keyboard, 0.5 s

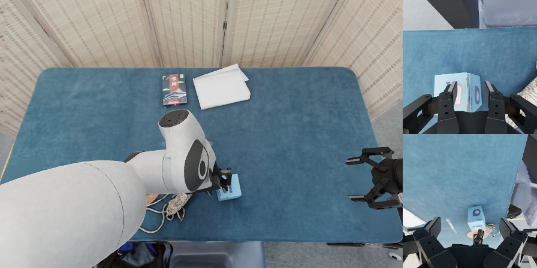R 385 616 133, -57 82 9, -15 0 -99, 85. L 43 748 132, 32 89 -31, -95 30 -11, 40. Camera 858, -1 92 39, 100 1 0

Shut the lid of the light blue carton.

R> x1 L> a1 r11 w2 j3 z2
